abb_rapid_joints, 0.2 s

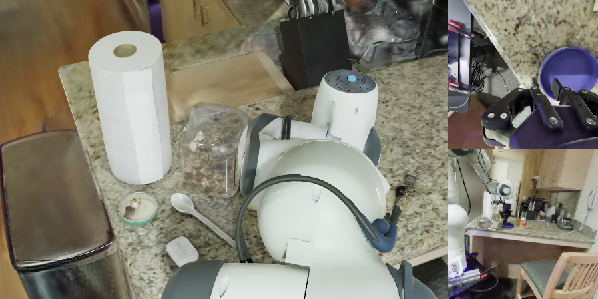R joints -6 -13 16 -140 5 127 85, 448 82 67, 0 0 -100, 98 18 0, 27. Camera -206 -4 907, 66 27 -70, 38 -93 0
MoveAbsJ [-6.4,-12.8,16.5,-139.8,5.0,127.5,84.7], vmax, fine, tool0;
g_MoveTo 27.5;

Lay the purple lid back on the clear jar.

MoveAbsJ [-6.5,-10.1,16.9,-142.2,4.5,133.1,85.2], vmax, fine, tool0;
g_MoveTo 27.6;
